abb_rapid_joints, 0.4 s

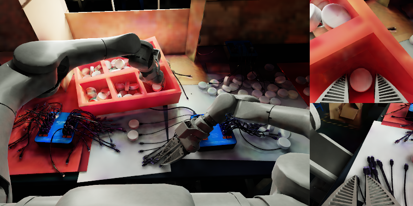R joints -24 -64 -95 -99 30 11 59, 326 -58 23, -30 68 -67, 92 40 0, 16. L joints -6 12 109 -62 -132 36 36, 689 -44 96, 46 -16 -87, -33 -94 0, 57. Camera -34 -32 801, 65 0 -76, -2 -100 -2
T_ROB_R: MoveAbsJ [-24.3,-63.9,-94.6,-98.9,29.5,10.6,59.0], vmax, fine, tool0;
T_ROB_R: g_MoveTo 16.0;
T_ROB_L: MoveAbsJ [-6.3,11.8,109.4,-62.3,-132.4,35.9,36.1], vmax, fine, tool0;
T_ROB_L: g_MoveTo 56.8;

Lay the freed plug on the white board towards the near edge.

T_ROB_R: MoveAbsJ [-22.9,-64.9,-95.0,-100.7,30.2,9.4,59.2], vmax, fine, tool0;
T_ROB_R: g_MoveTo 15.8;
T_ROB_L: MoveAbsJ [-9.2,15.4,108.5,-68.5,-135.3,36.4,39.4], vmax, fine, tool0;
T_ROB_L: g_MoveTo 58.1;
